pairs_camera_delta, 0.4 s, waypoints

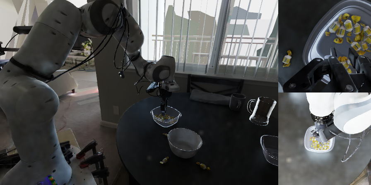R 153 123 969, -1 93 38, 33 -36 87, 25. Camera 585, 0 -91 -41

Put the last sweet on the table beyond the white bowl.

position x=+2 y=+53 z=+24 rotation rx=-2.1 ry=+9.0 rz=+5.0 grip=+1
